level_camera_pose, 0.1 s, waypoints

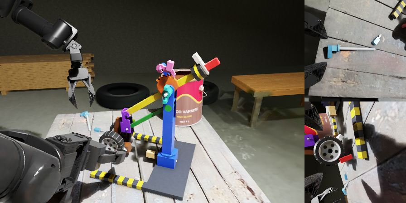R -131 383 539, 15 47 87, -94 -20 28, 90. L -298 426 887, 16 89 -42, -94 1 -34, 51. Camera 467, 0 41 91, 100 0 0
R467596385515547587406480528090 L425606472516589458406501466051

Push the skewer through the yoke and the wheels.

R468596385515547587406480528091 L425609471516589457406500466050
